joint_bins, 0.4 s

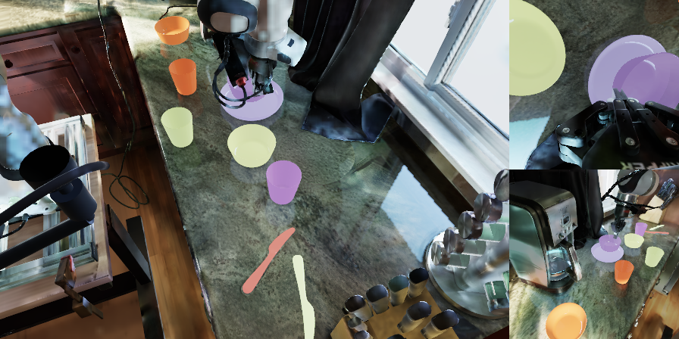R joints 6 12 -12 -118 20 127 -19, 574 -12 88, -2 23 -97, 0 97 23, 2. Camera 337 -672 679, 20 57 -80, 94 -34 -1

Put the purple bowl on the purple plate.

128 128 128 128 129 128 128 0
